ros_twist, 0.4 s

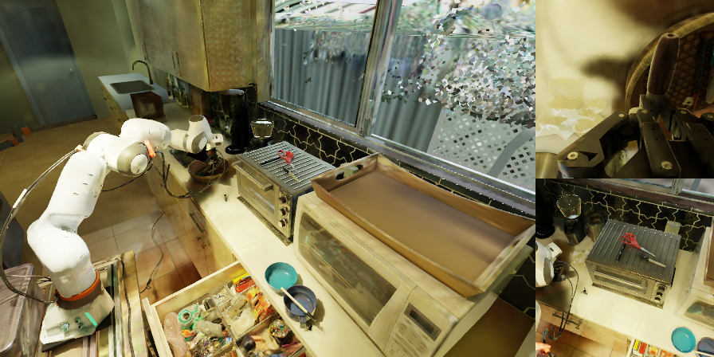R 645 483 108, 25 26 -93, -52 85 10, 19. Camera 301 -810 822, 40 76 -52, 89 -46 0

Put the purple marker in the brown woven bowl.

twist: {linear: {x: -0.099, y: 0.261, z: -0.018}, angular: {x: -0.10, y: -0.08, z: 0.37}}
gripper: {position: 0.000}
